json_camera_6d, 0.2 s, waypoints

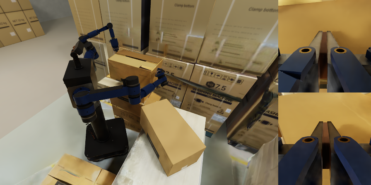R 187 -217 1316, 6 -22 97, -25 94 23, 0. L -275 -487 1605, 20 90 39, 59 -43 69, 0. Camera 1150, 0 -75 -66
{"right": {"position": [0.187, -0.217, 1.316], "rotation": [0.967, 0.255, 0.000, -0.248, 0.941, 0.229], "gripper": 0.000}, "left": {"position": [-0.275, -0.487, 1.605], "rotation": [-0.787, -0.095, 0.610, 0.585, -0.430, 0.688], "gripper": 0.000}}

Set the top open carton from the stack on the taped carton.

{"right": {"position": [0.181, -0.220, 1.321], "rotation": [0.968, 0.252, -0.003, -0.245, 0.942, 0.231], "gripper": 0.000}, "left": {"position": [-0.271, -0.481, 1.605], "rotation": [-0.787, -0.086, 0.611, 0.579, -0.447, 0.682], "gripper": 0.000}}
